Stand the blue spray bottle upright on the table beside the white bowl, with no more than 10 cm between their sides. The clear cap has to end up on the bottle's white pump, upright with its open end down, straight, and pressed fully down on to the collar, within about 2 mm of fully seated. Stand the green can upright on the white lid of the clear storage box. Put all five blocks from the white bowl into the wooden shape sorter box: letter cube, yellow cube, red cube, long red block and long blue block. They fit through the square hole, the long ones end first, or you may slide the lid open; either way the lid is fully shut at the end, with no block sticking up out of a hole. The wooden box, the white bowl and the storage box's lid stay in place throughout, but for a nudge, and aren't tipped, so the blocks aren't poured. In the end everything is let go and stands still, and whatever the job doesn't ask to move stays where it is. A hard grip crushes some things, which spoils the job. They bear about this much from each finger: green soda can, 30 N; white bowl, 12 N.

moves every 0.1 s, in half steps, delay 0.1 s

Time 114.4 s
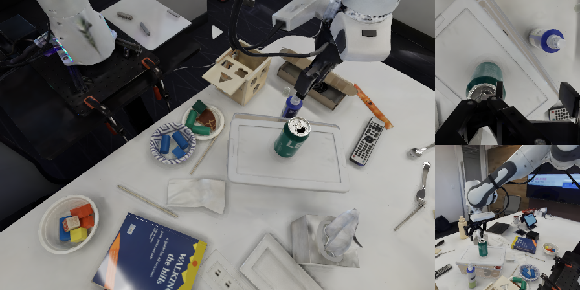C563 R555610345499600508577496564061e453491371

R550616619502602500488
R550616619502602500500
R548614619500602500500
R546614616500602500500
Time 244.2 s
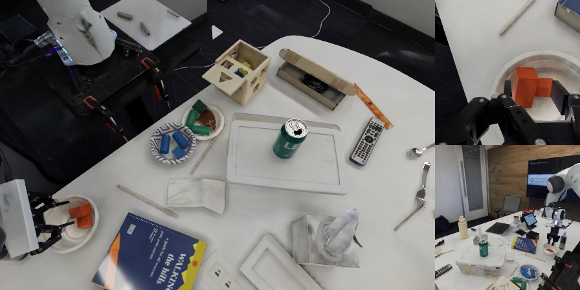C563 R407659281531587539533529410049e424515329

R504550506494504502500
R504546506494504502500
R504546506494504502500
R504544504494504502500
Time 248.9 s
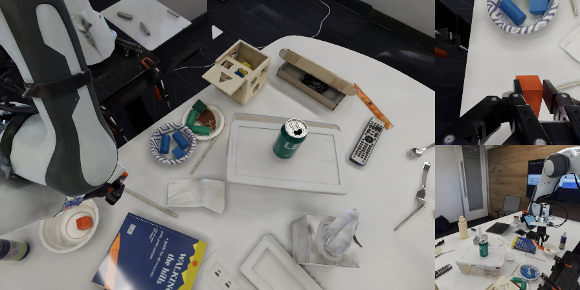C563 R442645305513588546577521439029e439495352

R652462636481408481490
R645462639481408481490
R641462643481408479490
R639462647481408479490
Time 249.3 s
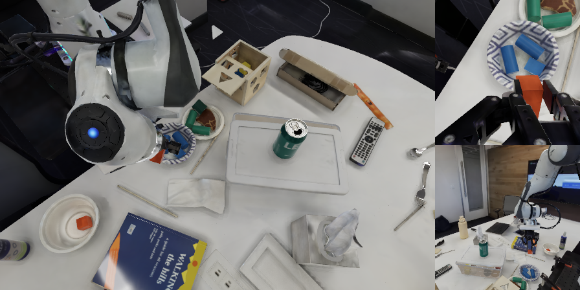C563 R467640327498590543597512480029e443486367

R633462651483408479490
R629462652483408479490
R625464654485408479490
R621466656485408479490
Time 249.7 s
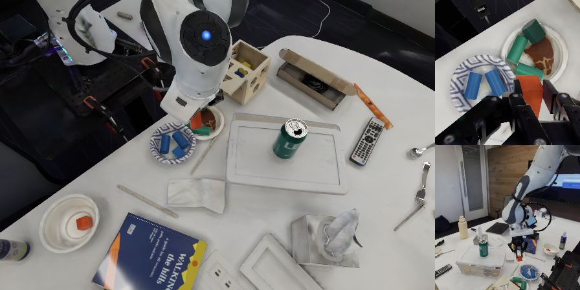C563 R488635352486593534597505525029e444481381

R616466662487408479490
R612468666487408479490
R610468670491430482490
R612468670493450486490
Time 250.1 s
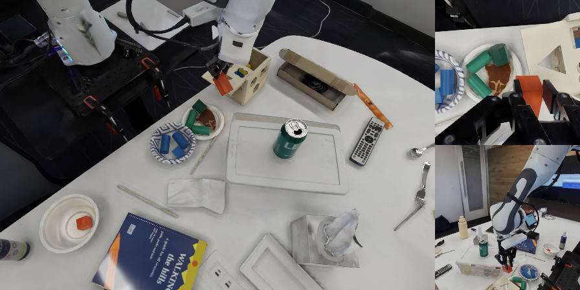C563 R504631379480596520576502565029e444478393

R607478651496474490490
R604486633496488492490
R585502602
R572516580
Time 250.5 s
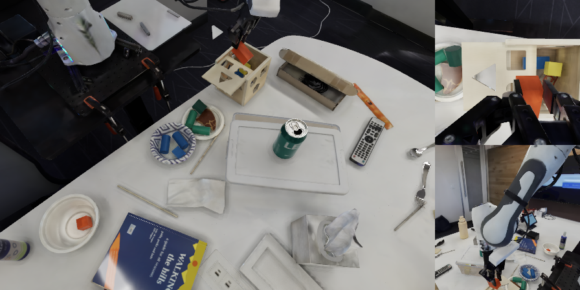C563 R518626403483597515564500577029e445479400

R557536557e558540507
R552548545e562544503
R535542526
R523530513
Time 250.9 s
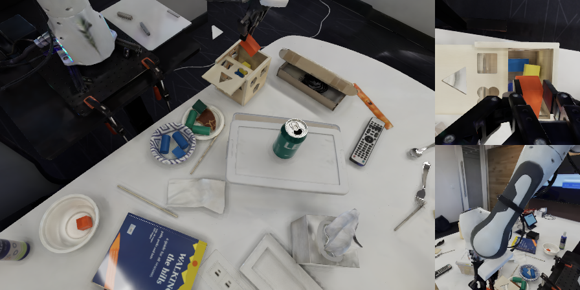C563 R524629413482597514564501577029e450482403

R520518503
R520510501
R526516501
R530526503
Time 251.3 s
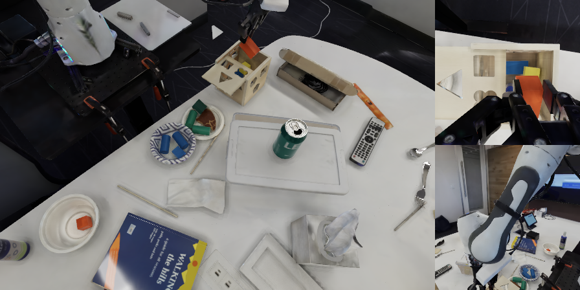C563 R524631413481597514564502577029e452484403

R530536503
R530542503
R528546503
R526546503
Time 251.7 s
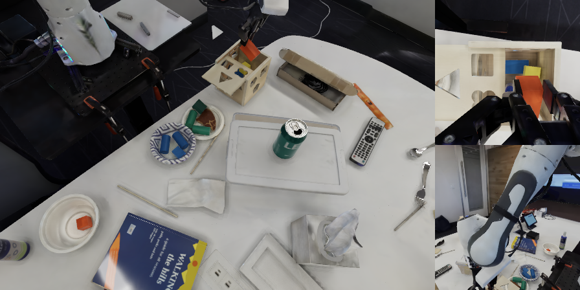C563 R524634413481597514564502577029e454485403

R526546505
R526544505
R526544505
R526544505504500496490
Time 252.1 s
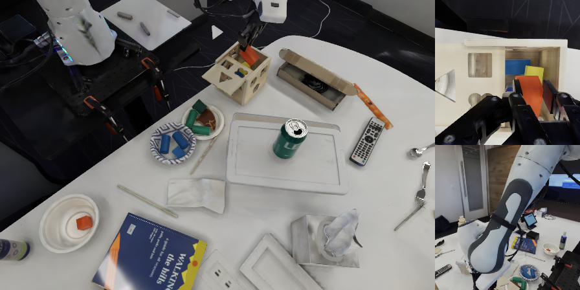C563 R525639413480597513564502577029e457488403

R524544505504500496490
R524544505504500494490
R526544505504500494490
R524544505504500494490
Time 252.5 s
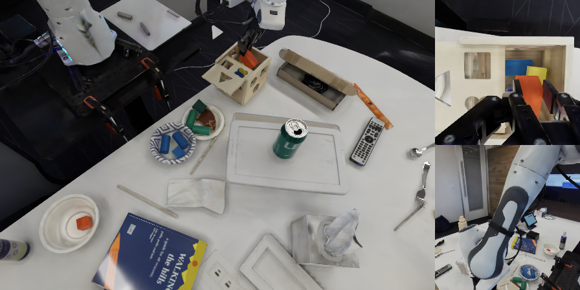C563 R525645413480597513564503576029e461491403

R524550503504500494490
R526554499504500494490
R520544499504498494490
R514532501506498494490
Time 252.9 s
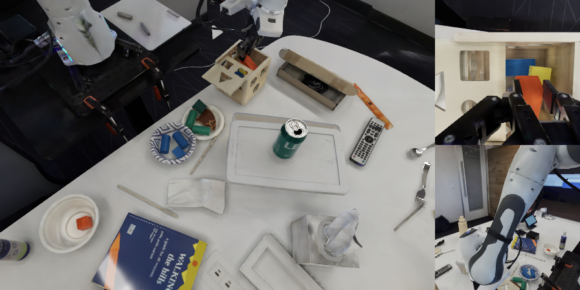C563 R525650412480597513565503576029e463494403

R514520505506498494514
R518510505506498494510
R520508507506498492510
R518506507506498492500
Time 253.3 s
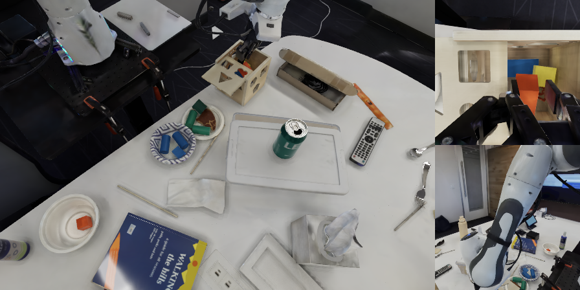C563 R524652412480597513565504576035e465496403

R512486509506498494500
R506464510506498494500
R504442506499498488500
R502422504491498480500
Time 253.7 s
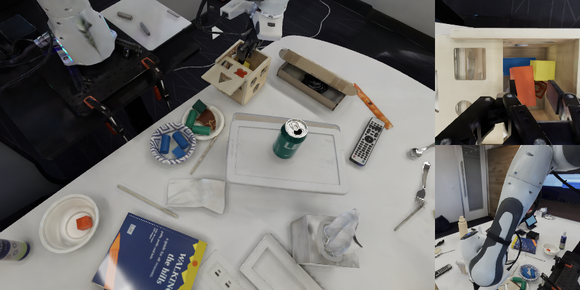C563 R526651412481597513565502576040e464495403

R506418500481498471500
R508422494472500465500
R500446496477502473500
R492466500485502483500
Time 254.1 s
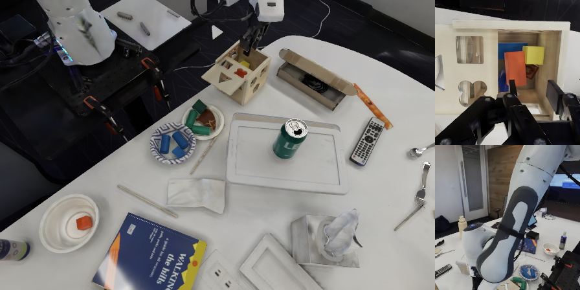C563 R529641412494600505564500577040e457488406

R490482498492502490500
R496490492496502494500
R498494490
R500494492
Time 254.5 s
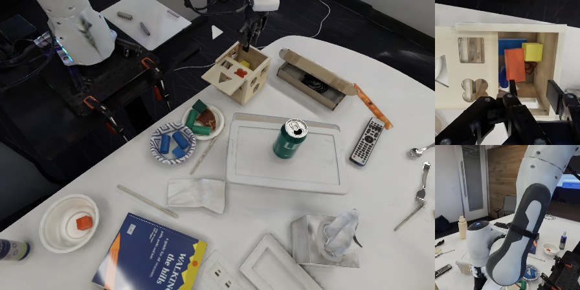C563 R528639412498600502564500577040e454485408

R498494496
R498494500
R498496504
hold
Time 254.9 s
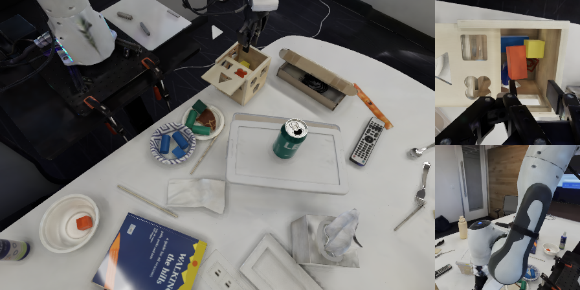C563 R528638411499600501564500577040e453485408

hold
hold
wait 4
R487502473500494500500
R474504449498490498500
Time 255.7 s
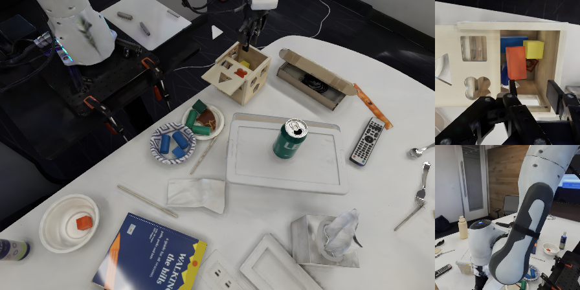C563 R528638411500600501564500576040e453484408

R451506405498482496504
R432504373500474496500
R417500348500470496500
R410498339500468494500
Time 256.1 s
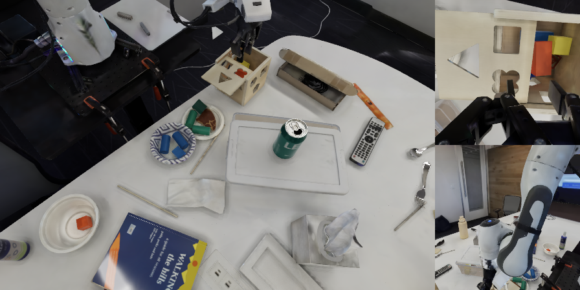C563 R523640402501600499560500580044e452484405

R406496343502466494500
R403498349502464492500
R403500355502464492500
R401502357500462492500
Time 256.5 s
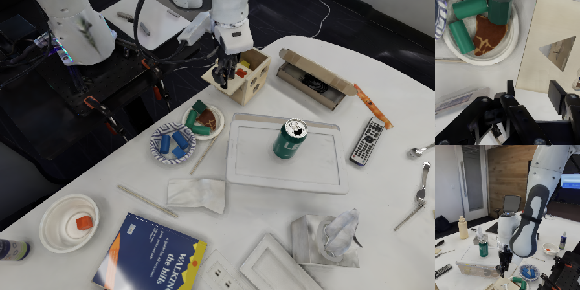C563 R508641373504600499547499588044e447481391

R399504359500462492500
R399506361500462492500
R397510363500464492500
R395512363500464492500
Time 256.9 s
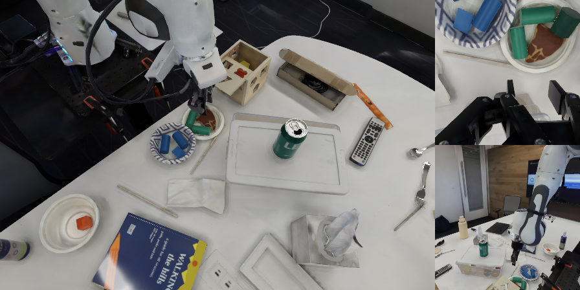C563 R491643350507600500532498595044e440481376

R390518366500464492500
R390524370500464490500
R388530372500464490500
R390534374500464490500
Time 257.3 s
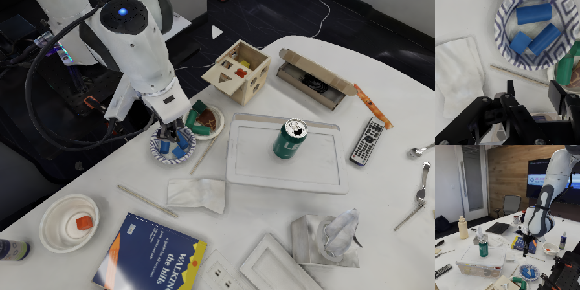C563 R475644332508600500518498598044e429481363

R390538372501464488500
R392542373501464488500
R388544374501466488500
R382548376502466490500
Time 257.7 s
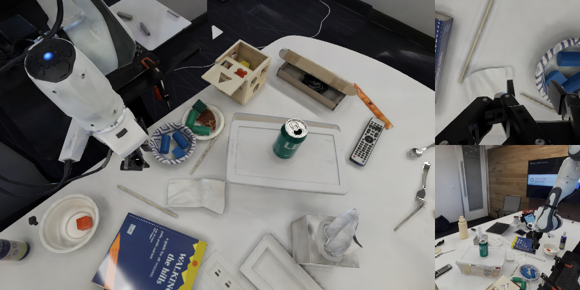C563 R455647314512599501502499600044e413485351

R380550380502466490500
R378550380502466490500
R376550380502466490500
R374552382502466490500
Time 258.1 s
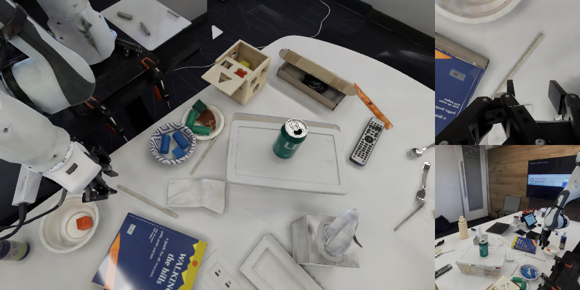C563 R431654296514599503485500599044e393493342

R381550386503466488500
R389548390501468488500
R416542414501474488500
R437534435500480490500
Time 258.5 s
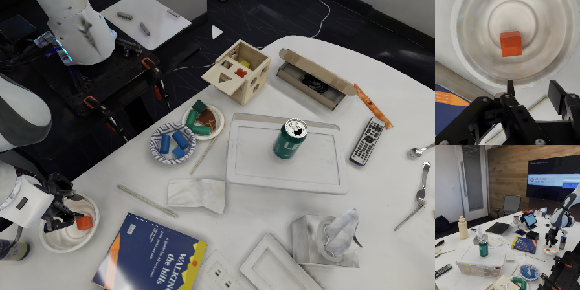C563 R410659282516599505471500596044e377501339

R472524459502486492500
R493514472502490492500
R507506480502492494500
R509502482502494494500
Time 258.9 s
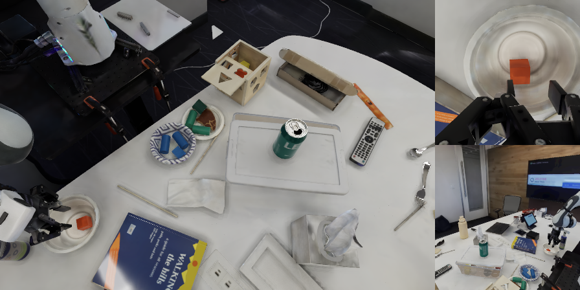C563 R404663277517598505466501594044e371506338

R505500486502496494500
R501502486502496496500
R501502488
R500504492
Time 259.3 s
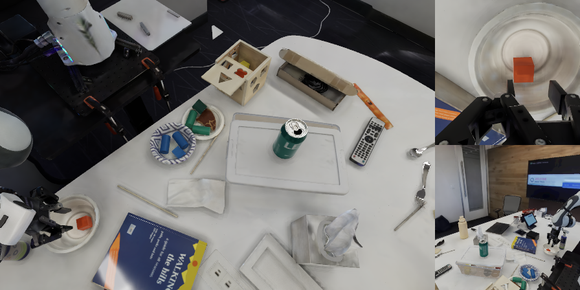C563 R404663276518598506464500593044e370507338

R502502496
hold
hold
hold
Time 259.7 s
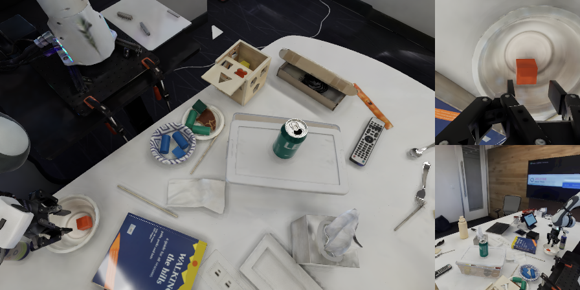C563 R404663275519598507464501593044e369509338

hold
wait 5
R502516498502496500500
R504532494502490500500
R506544492502492500500
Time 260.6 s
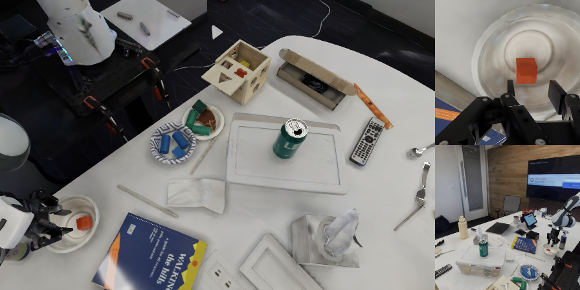C563 R404663275519598507464500593044e369509338

R508554492500494500500
R506554494
R502552494
R500548492
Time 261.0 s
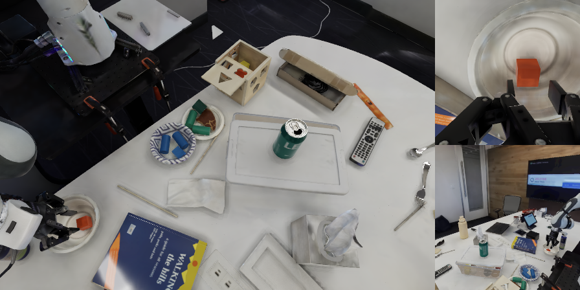C563 R406668276520597510461499592044e369513335

R500546490496498504500
R501544488496498504500
R503546488494498504500
R500536492494498504500
